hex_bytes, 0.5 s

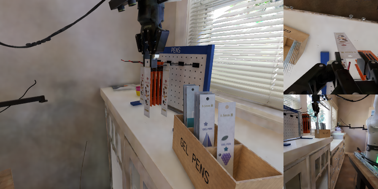R 25 36 475, -1 100 -2, -52 1 86, 33. Camera 272, 0 27 96, 100 0 0

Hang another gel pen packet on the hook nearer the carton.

7E67F67FB800800800C9C
